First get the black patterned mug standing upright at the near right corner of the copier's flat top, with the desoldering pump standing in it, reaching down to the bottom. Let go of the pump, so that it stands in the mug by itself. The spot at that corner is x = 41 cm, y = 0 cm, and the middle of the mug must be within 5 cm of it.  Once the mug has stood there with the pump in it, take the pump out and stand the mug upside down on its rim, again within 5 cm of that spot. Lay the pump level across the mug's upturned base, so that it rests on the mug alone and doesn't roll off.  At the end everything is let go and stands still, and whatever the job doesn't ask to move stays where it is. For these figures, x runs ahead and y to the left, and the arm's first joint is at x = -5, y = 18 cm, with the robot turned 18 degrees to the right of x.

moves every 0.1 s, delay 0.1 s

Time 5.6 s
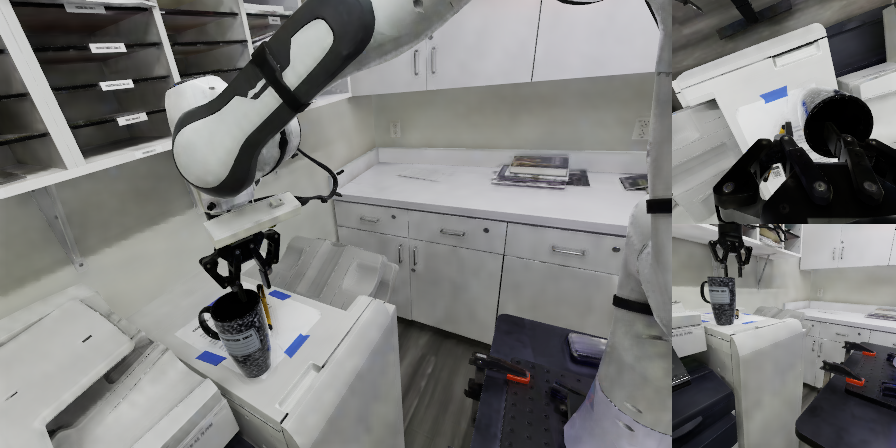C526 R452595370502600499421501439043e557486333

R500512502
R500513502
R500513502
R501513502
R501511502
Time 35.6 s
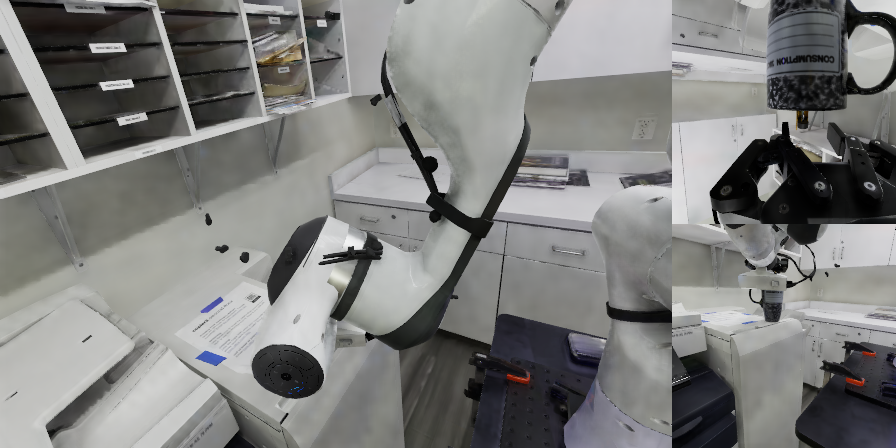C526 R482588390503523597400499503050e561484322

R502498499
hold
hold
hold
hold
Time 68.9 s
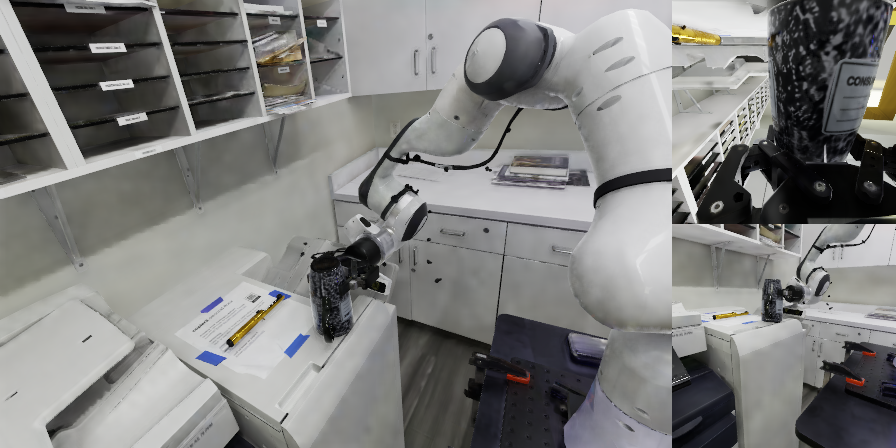C526 R480605384439492421579500439079e573516387

R501500499501500500508
R501500499500500500508
R500503500
R500506500
R500507499
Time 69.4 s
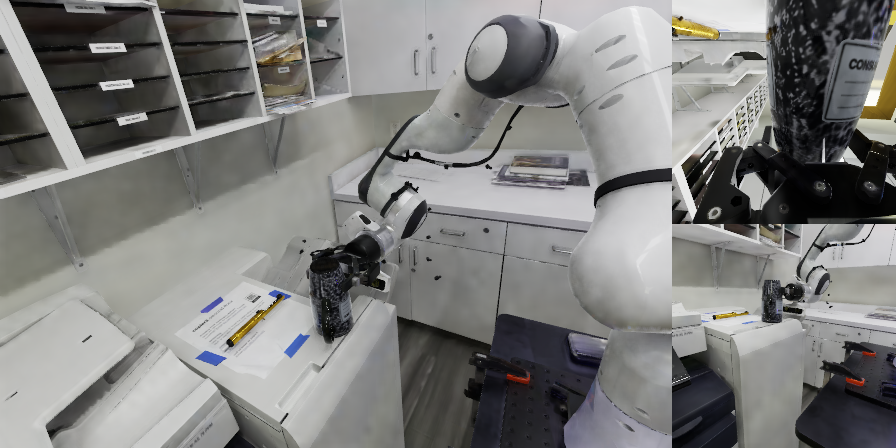C526 R480603383440492420580500440087e573516386

R500507500
R499507501
R499506502
R498505501
R498503501
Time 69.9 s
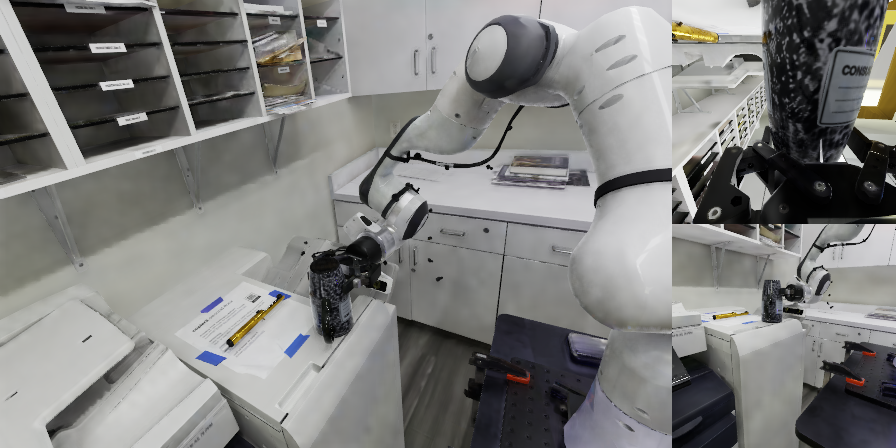C526 R480604383439492421579499439087e573516386

R504501508
R511498516
R518496527501500500500
R523492535
R520491537503498498500
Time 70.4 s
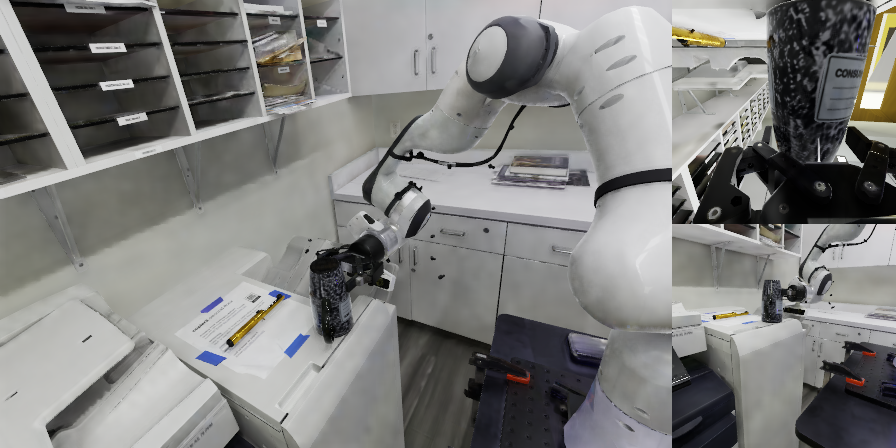C526 R483605387438494422578500438087e574516386

R514492535506498496500
R500495531510497492500
R489497527514496489500e495491492
R478500524518496486500e488485487
R470501521521497484500
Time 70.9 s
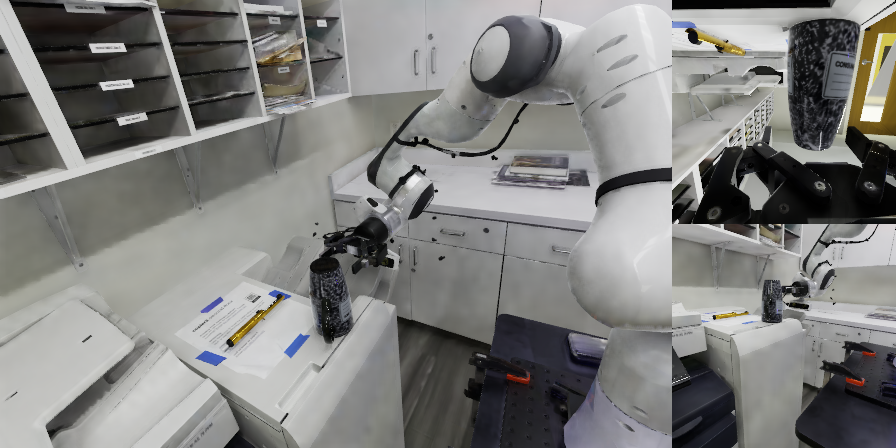C526 R485604400437507422578501437087e575515386

R467501518523497484500
R466502516523497483500
R468502515523497483460
R469503515523498483460
R471504514522499483460
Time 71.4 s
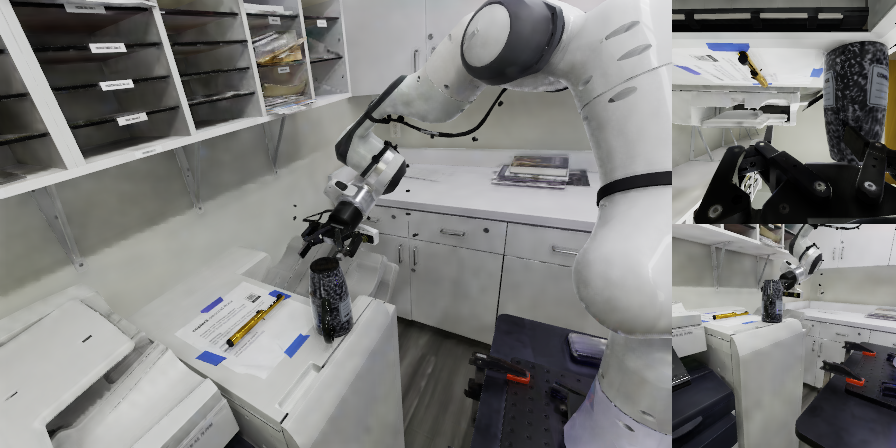C526 R472606407444540428580503440080e568509379

R472504513522499483468
R472505511522499483478
R472505510522499483487
R472504507522499483500
R473504505522499483500
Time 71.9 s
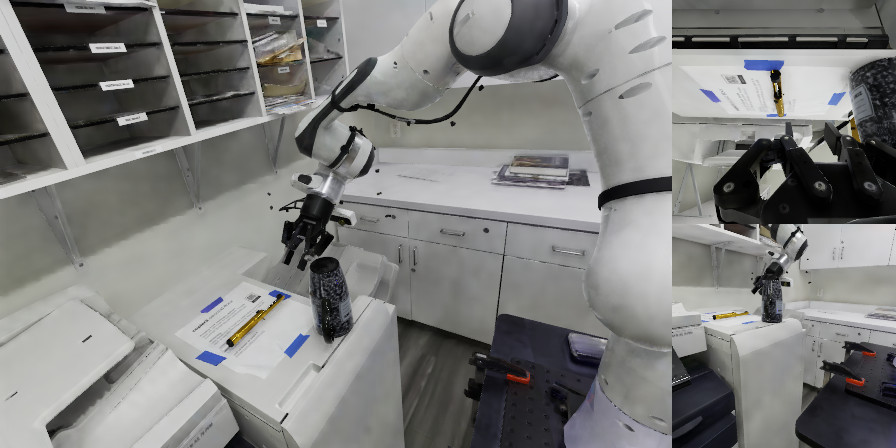C526 R460609410456569442581504442043e559504372

R473504501522499483500
R473504499522499483500
R473504495522500483500
R474504492522500483500
R474503485522500483500
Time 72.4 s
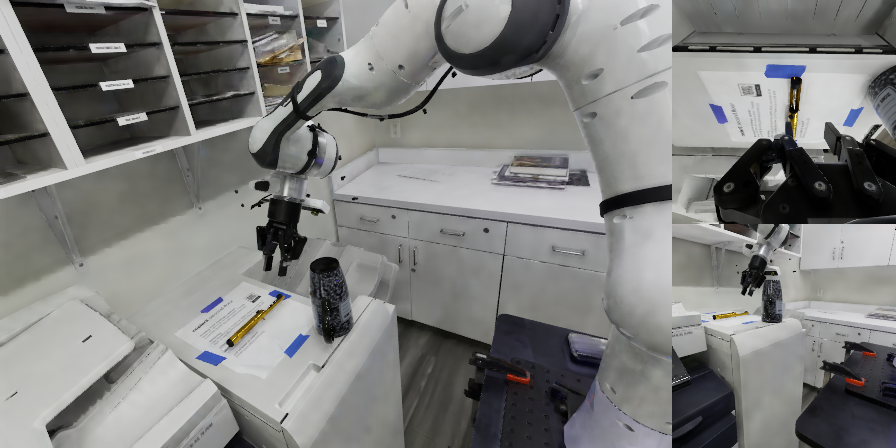C526 R449611409473590464583503445043e550503363

R475503481522500484500
R483501487516501489500
R486501487514501491500
R491500490512501492500
R493501491511501492500
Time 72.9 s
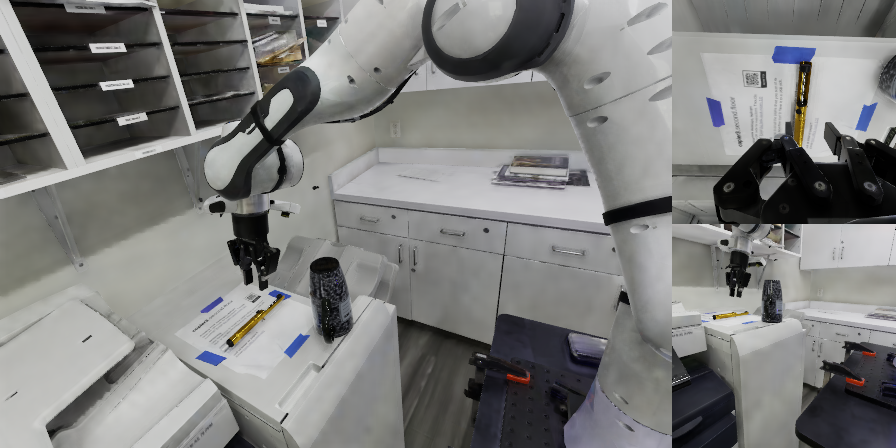C526 R441613400489598485585501447043e543502355

R492500490510501493500
R493499490508501494500
R495499492506501496500
R497499494505501496500
R498499496505501496500
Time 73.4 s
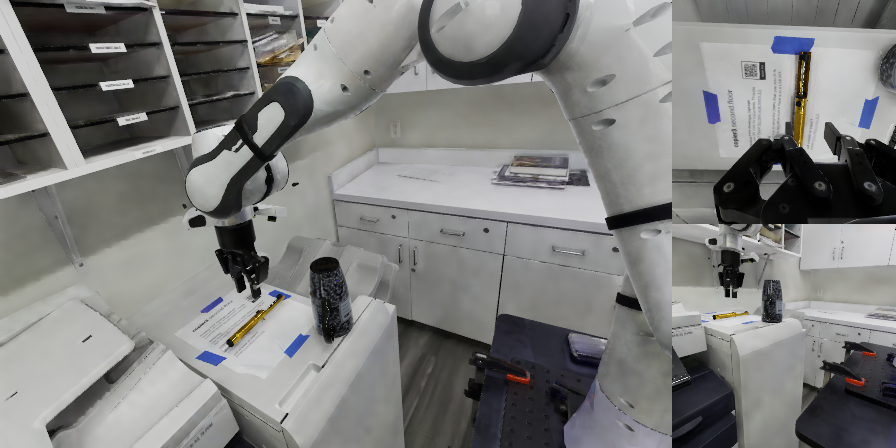C526 R438614395496600494585501447043e540502351

R498499495505501496500
R498499494505501496500
R498499495504501497500
R500499498503501497500
R501499501502501498500
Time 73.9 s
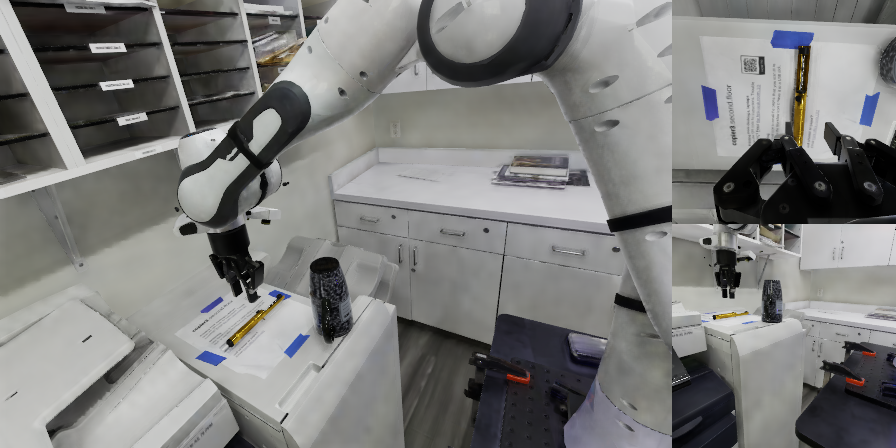C526 R436614393498600499585501447043e539502349

R502499502502501498500
R502499502
R502499501
R501499500
hold
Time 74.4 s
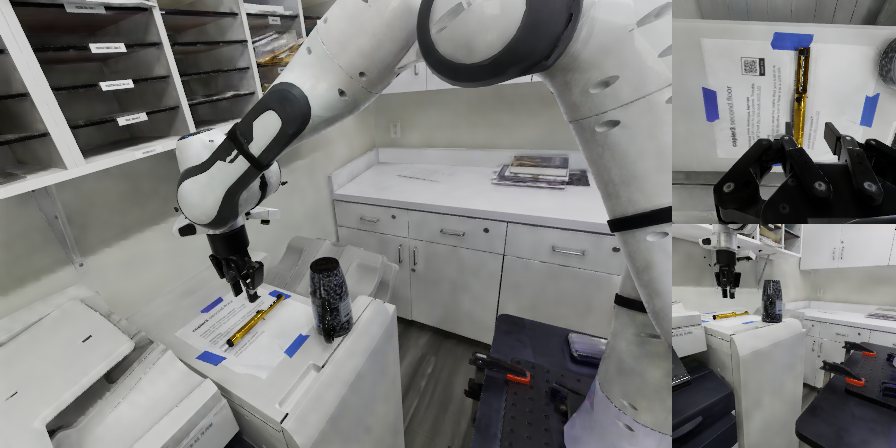C526 R437614393499600500585501447043e538502349

hold
hold
hold
hold
hold
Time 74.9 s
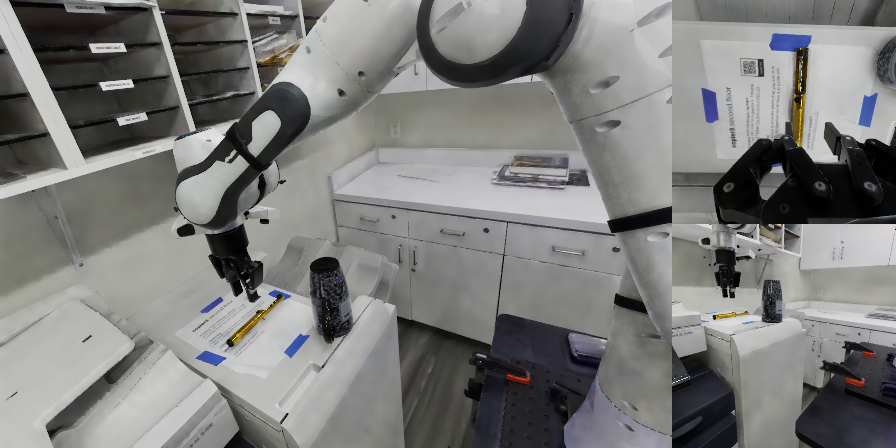C526 R437614393500600501585500447043e538502348

hold
R499509501499501500500
R498519501499502500500
R497530501
R495537501500503500500
R493537502
R492533502
R492528502
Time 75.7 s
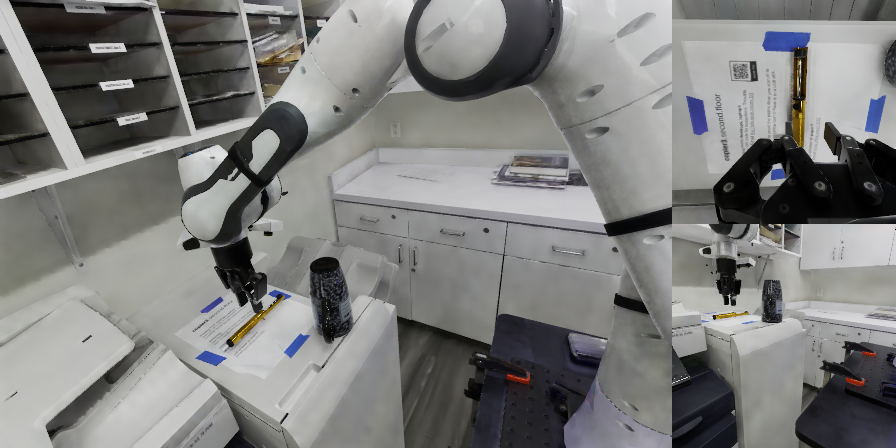C526 R438622393502600500583498444043e536505350

R492522502
R493518503
R493516503
R493513503
R493512503
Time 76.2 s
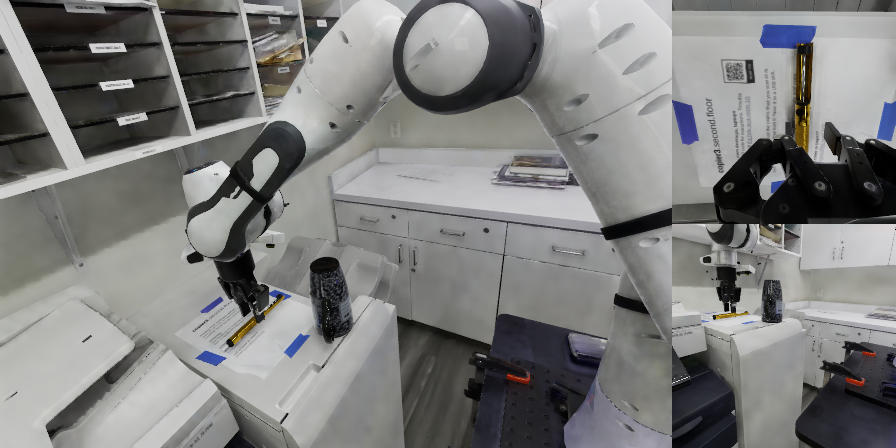C526 R437629393502600500583498444043e533508351

R493512502
R493511502
R493511502
R494510503
R494509503
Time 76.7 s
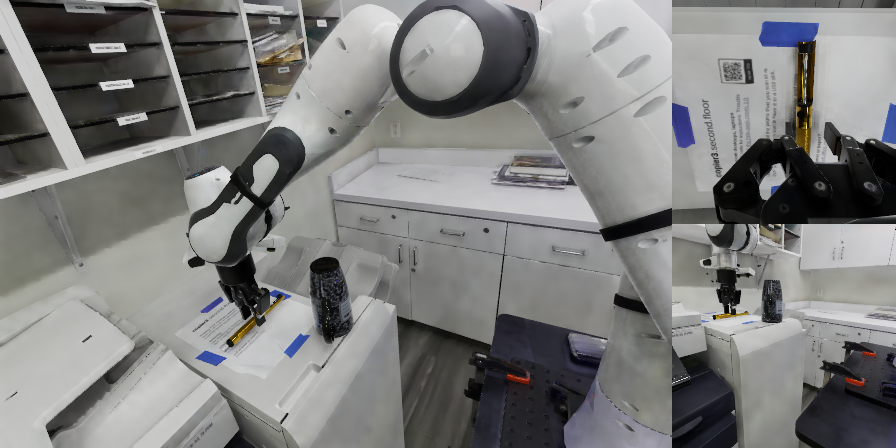C526 R437631392502600500583498444043e533509351

R494508503
R494507502
R493506502500500502460
R495506502500500502460
R496504501500500501460
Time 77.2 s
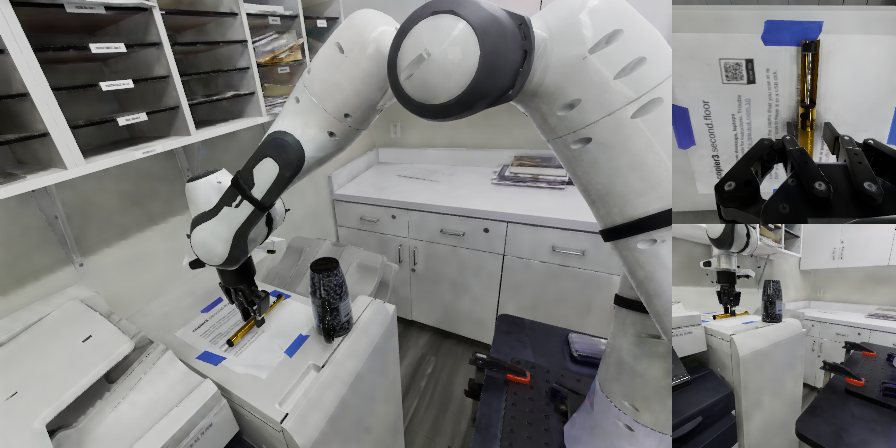C526 R437632393501600500583499444035e532509352

R498502501500500501469
R499500501500500501478
R500499500500500500481
R500499500500500500481
R501499500500500500481
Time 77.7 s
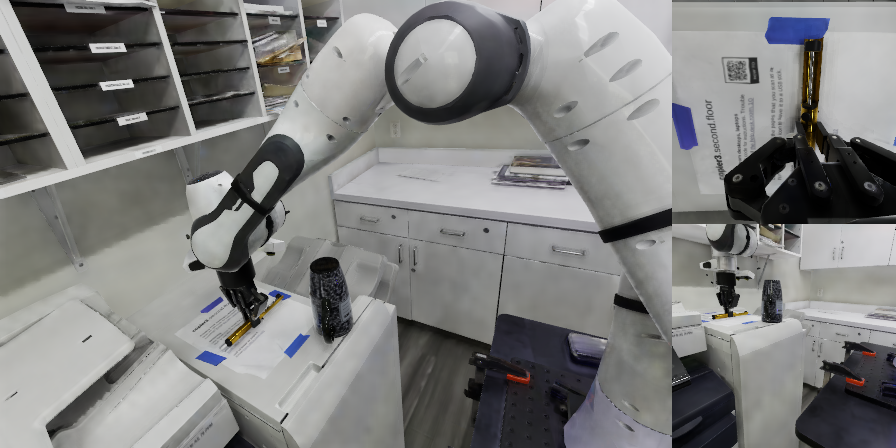C526 R436633393500600501583500444019e532510352

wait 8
R501488500
R501477500
R508456499
R515439497
R526434494
R535437490
R542449486497499499490
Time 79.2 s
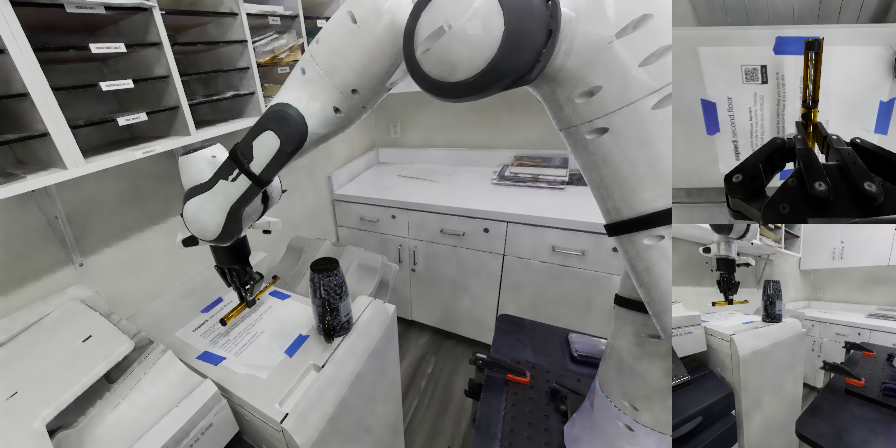C526 R436618395499600503582502443019e537504349

R546459483497499499490
R554460481496498499490
R561456479496498499490
R570452478496498500490
R575449477497497500490
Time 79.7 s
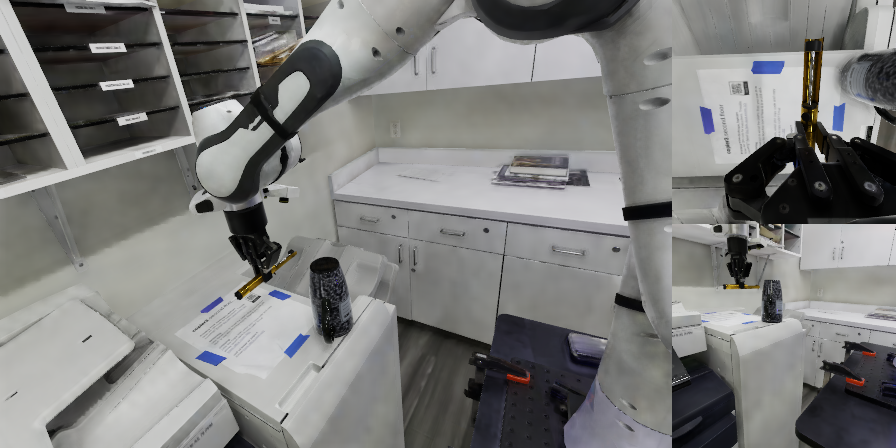C526 R451602394500600503582501442019e550492343

R559463479497497500490
R551473479497497500490
R543483480497497501490
R538489482496497501490
R534491484497497501490
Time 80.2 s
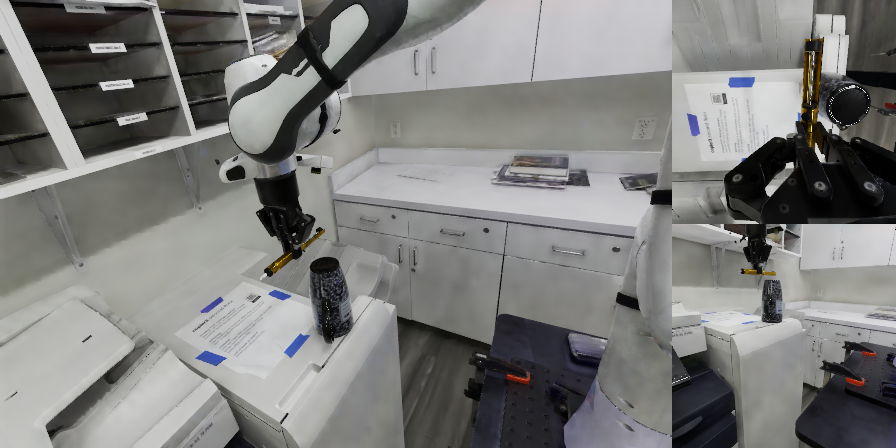C526 R469589391501600503582501442019e566483333

R528491487497498501490
R524493488497498501490
R520495488497498501490
R518496489497497501490
R517497490497497501490
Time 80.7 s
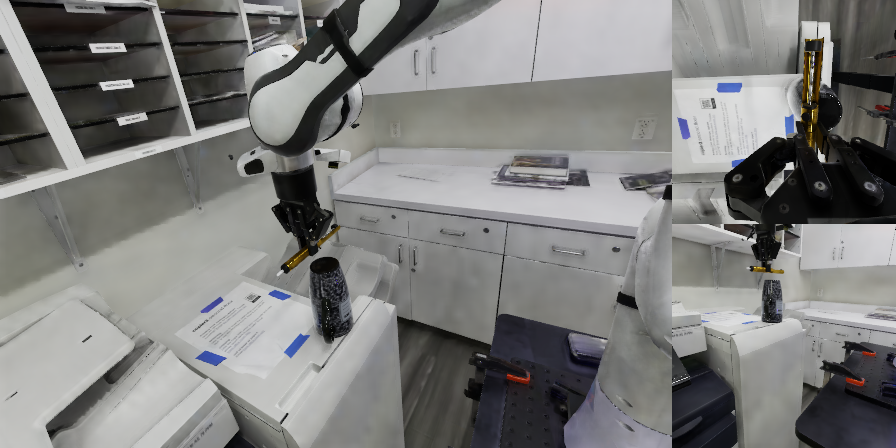C526 R477587390501600503581501442019e572481329

R516497490497497501490
R515497491497498501490
R514497491497498501490
R511497492497498501490
R508497492497497501490
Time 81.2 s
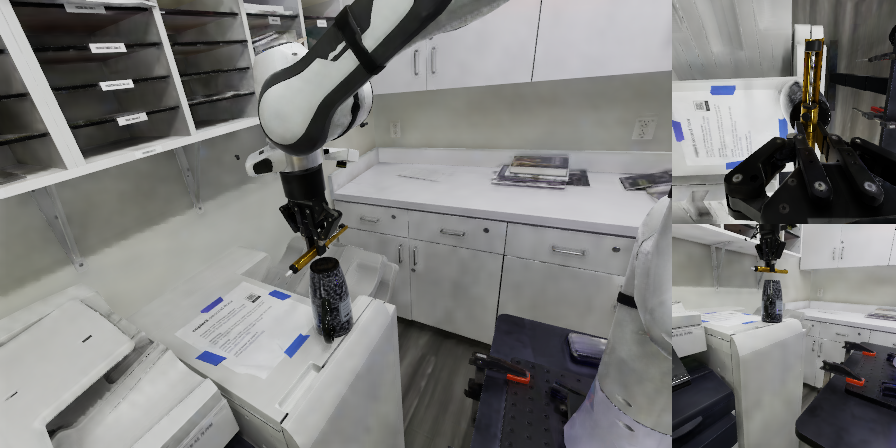C526 R481587389501600503582500442019e575481327

R506497493497497502490
R505497493497497502490
R504497493497498502490
R504498493497498501490
R504498495
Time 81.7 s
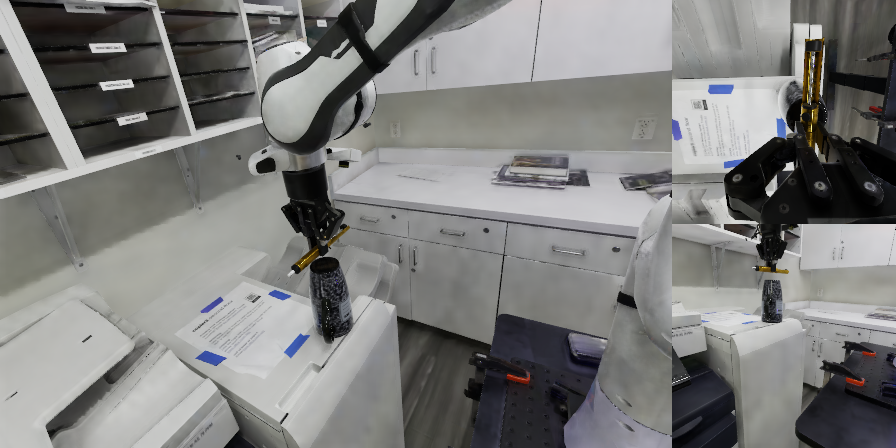C526 R481587388501600502582500443019e576481326

R503498496
R502499497
R501499498
hold
hold
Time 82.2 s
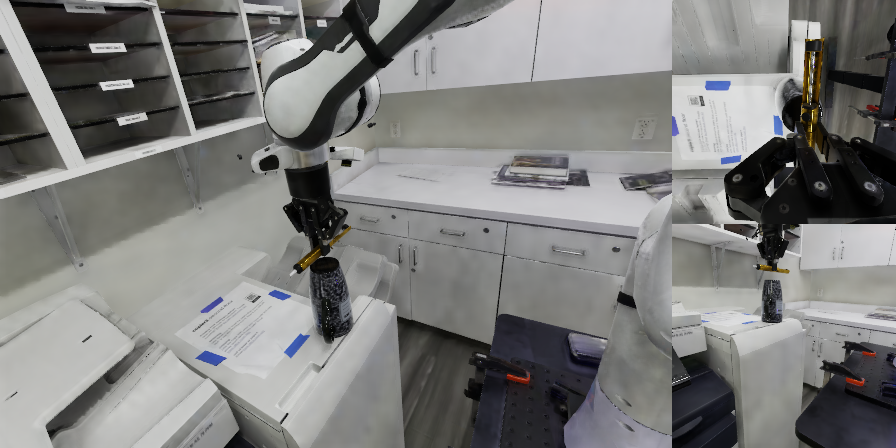C526 R482586387500600500583500444019e577480325

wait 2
R499506501
R499511501
R499514501
R498513502
R496513504
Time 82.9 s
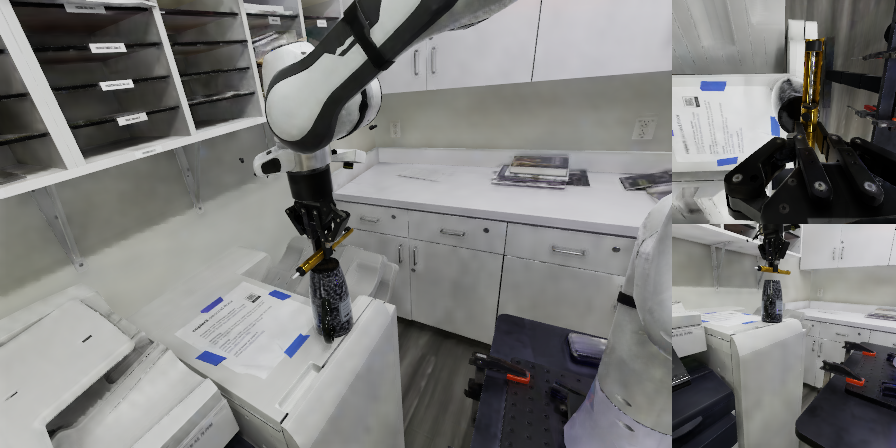C526 R484588386501600499583499444019e577480325

R494514505
R494514505
R494513505
R494512504
R493510504
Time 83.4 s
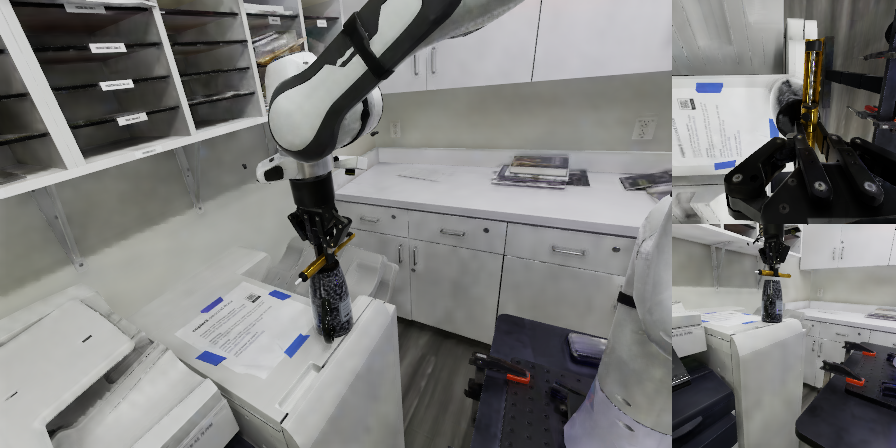C526 R484591386502600499583498444019e576481326

R493509504
R493507504
R494507504
R494506504
R494506504
R494505504
R493505504
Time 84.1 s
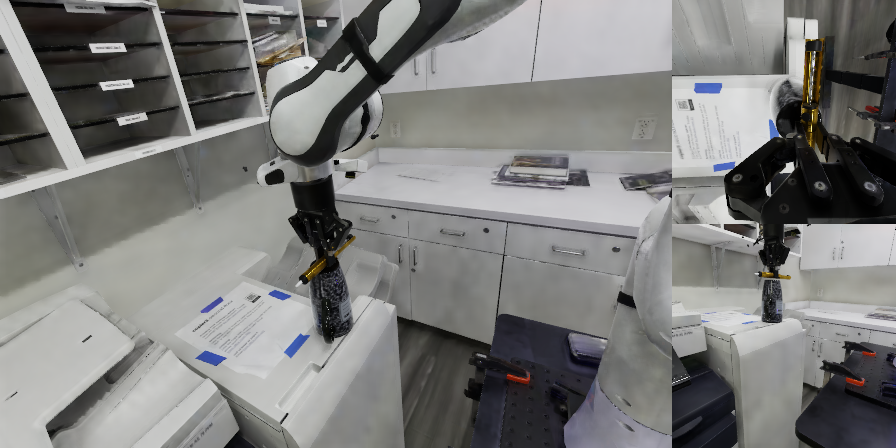C526 R484592386501600499583498444019e575481327

R495505504
R496504503
R498502502
hold
hold
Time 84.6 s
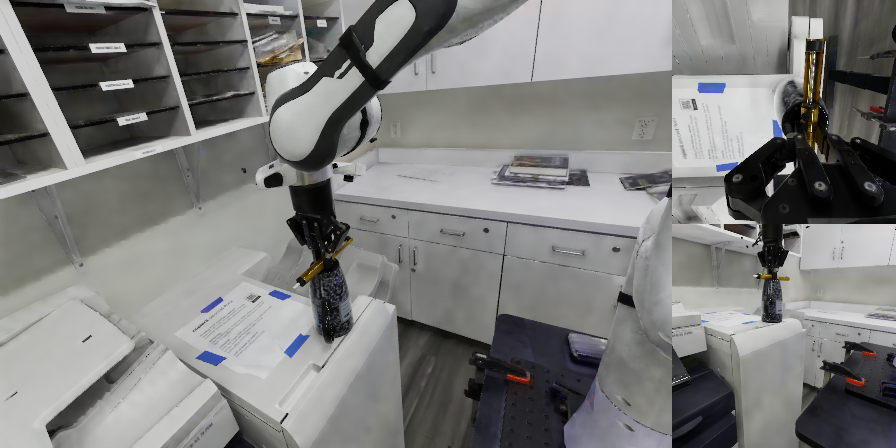C526 R483594387500600500583500444019e574481327

hold
R500499501501500500525
R500499501501500500525
R500499501500500500525
R501499501500500500517
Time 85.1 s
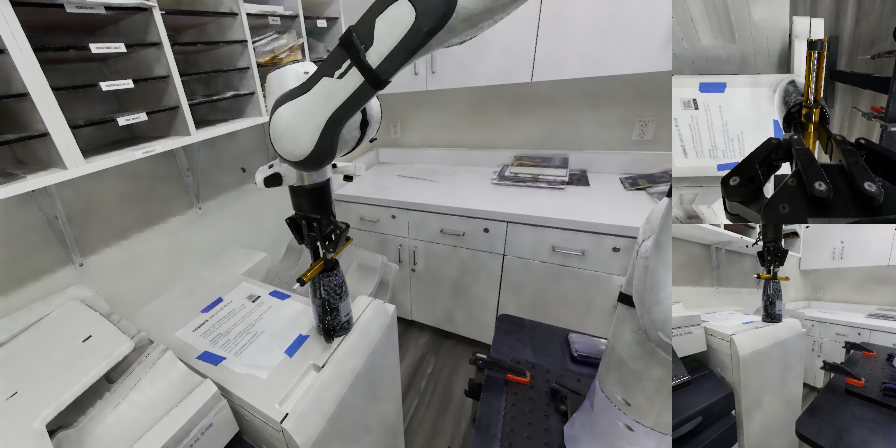C526 R482594387500600500583500444031e574481327

R501499501500500500508
hold
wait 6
R501489500
R501478500
R502460499
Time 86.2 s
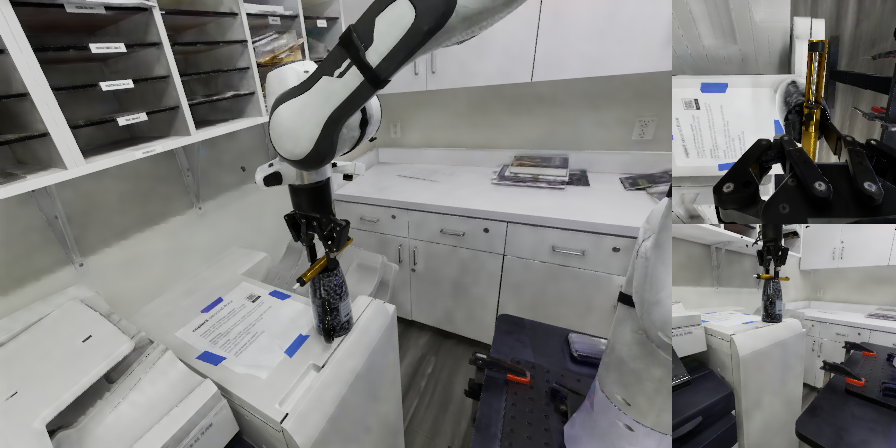C526 R482593388499600500583501444044e575481327

R503445498
R504442497
R504446496
R504465495
R503483494
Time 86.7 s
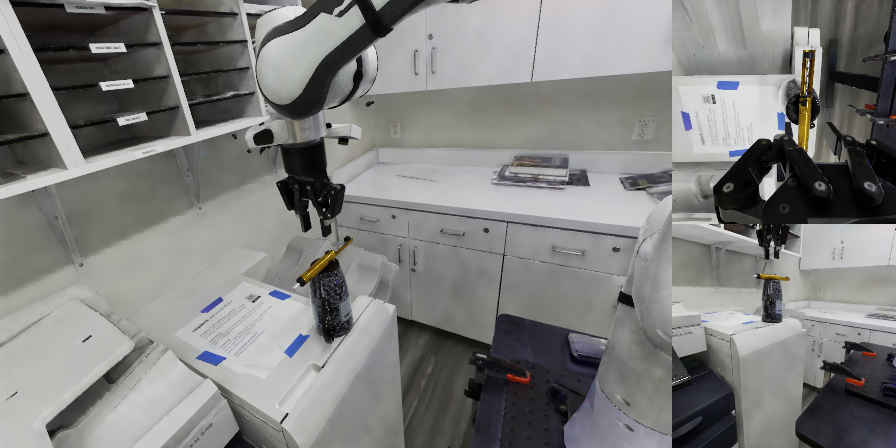C526 R482575389499600501583502444044e579480324

R502495494
R502501495
R502501495
R502501495
R500501496
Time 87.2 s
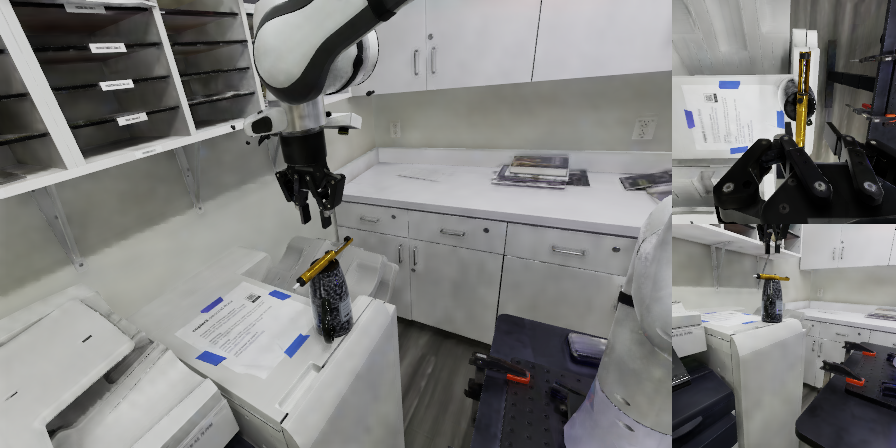C526 R482572388500600501583501444044e580480322

R499500497
R499500497
R499500498
hold
hold
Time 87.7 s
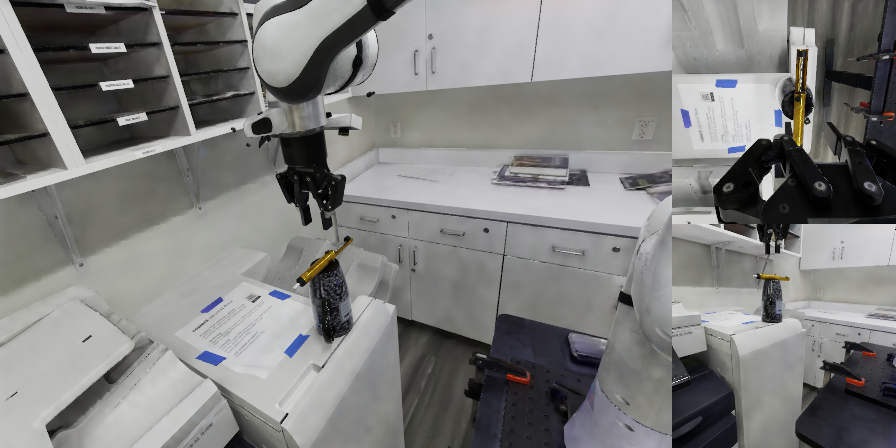C526 R483572387500600500583500444044e580480322

hold
hold
hold
hold
hold
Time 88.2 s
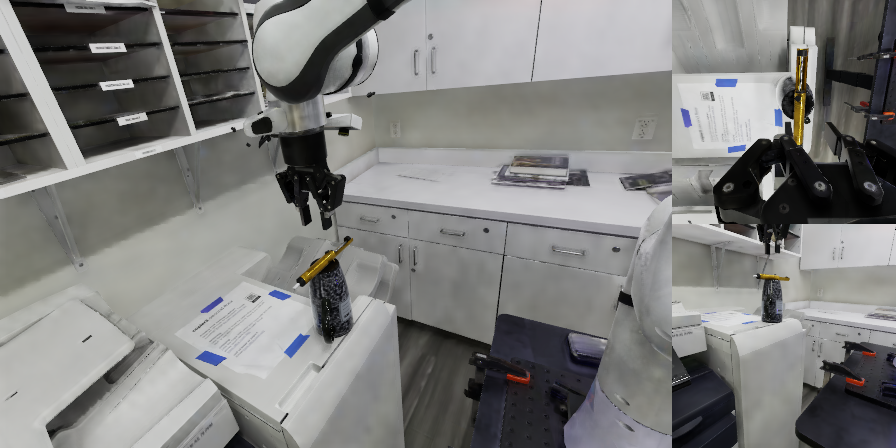C526 R483572387500600500583500444044e580480322

hold
hold
hold
hold
hold
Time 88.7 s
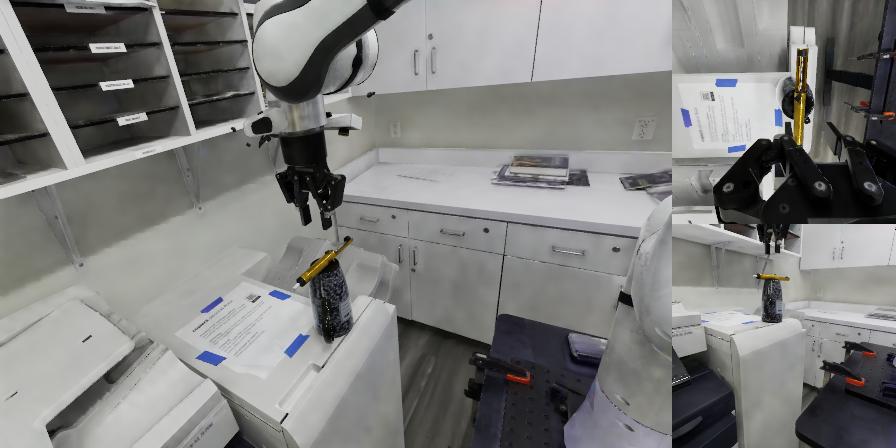C526 R483572387500600500583500444044e580480322

hold
hold
hold
hold
hold
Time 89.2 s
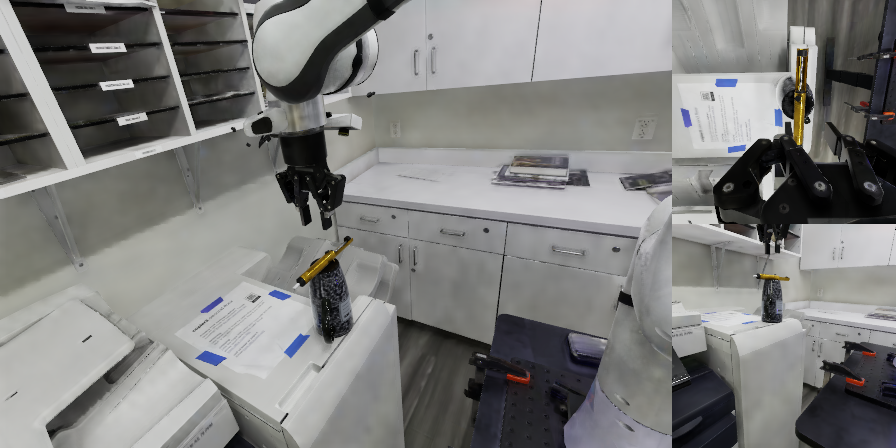C526 R483572387500600500583500444044e580480322

done
